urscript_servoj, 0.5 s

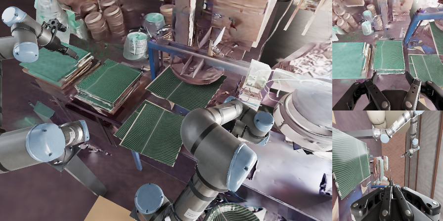R joints -110 -116 -94 -142 162 97, 472 -349 277, 2 100 -5, 0 5 100, 2. L joints -45 -53 -110 -85 71 41, 370 370 462, 48 2 -88, 1 -100 -2, 88. Camera -128 -456 1061, 54 29 -79, 47 -88 0
servoj([-1.9115, -2.0330, -1.6371, -2.4748, 2.8229, 1.6977]) # right
rq_move(250) # right
servoj([-0.7782, -0.9181, -1.9216, -1.4903, 1.2394, 0.7209]) # left
rq_move(0) # left

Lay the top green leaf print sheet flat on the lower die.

servoj([-1.8517, -2.3104, -1.2572, -2.5365, 2.8937, 1.7384]) # right
rq_move(255) # right
